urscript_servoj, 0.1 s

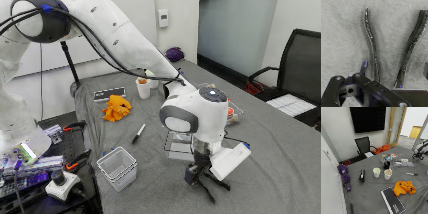R joints -28 50 -12 -93 14 141 -148, 532 -420 17, -1 -1 -100, -98 -19 1, 83. Camera 257 -740 610, 33 76 -56, 90 -44 -7
servoj([-0.4818, 0.8756, -0.2045, -1.6150, 0.2359, 2.4563, -2.5905])
rq_move(2)

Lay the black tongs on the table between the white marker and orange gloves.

servoj([-0.4940, 0.8941, -0.1914, -1.5811, 0.2452, 2.4430, -2.5962])
rq_move(0)
